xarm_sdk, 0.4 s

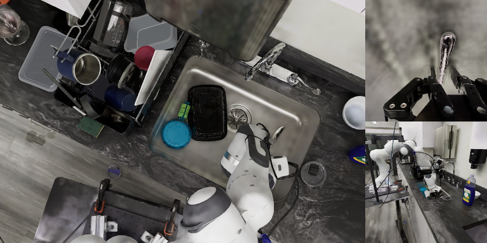R 468 -390 -131, 32 -12 -94, 35 93 0, 34. Camera 307 -116 1304, 14 4 -99, 28 -96 0
arm.set_servo_cartesian([467.9, -389.9, -130.7, -180.0, 19.7, 159.2])
arm.set_gripper_position(329)

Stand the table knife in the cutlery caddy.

arm.set_servo_cartesian([468.1, -390.2, -137.7, -180.3, 19.8, 159.0])
arm.set_gripper_position(331)
